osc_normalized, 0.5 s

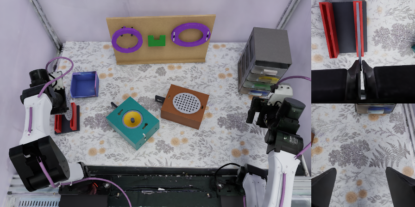R 228 -360 202, 82 -11 -56, -13 -99 -1, 79. L 271 402 139, 44 7 -90, 18 -98 0, 3. Camera -173 12 972, 50 2 -87, 1 -100 -2

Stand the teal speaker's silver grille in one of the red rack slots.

[0.000, 0.000, 0.000, 0.000, 0.000, 0.000, -0.82, 0.000, -0.001, -0.060, 0.000, 0.000, 0.000, 1.00]
